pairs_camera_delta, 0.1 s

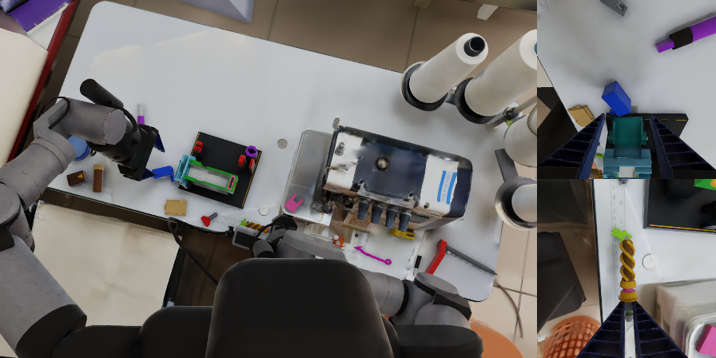R 18 128 1102, -16 -9 98, 24 -97 -5, 11. L -270 -41 1120, 19 23 96, 30 -94 16, 59. Camera 1159, 0 -18 -98

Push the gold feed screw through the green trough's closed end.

R: position x=-9 y=-8 z=-6 rotation rx=-1.0 ry=+0.3 rz=+0.0 grip=-11 | L: position x=+0 y=+1 z=+1 rotation rx=-0.2 ry=+0.0 rz=+0.0 grip=+1
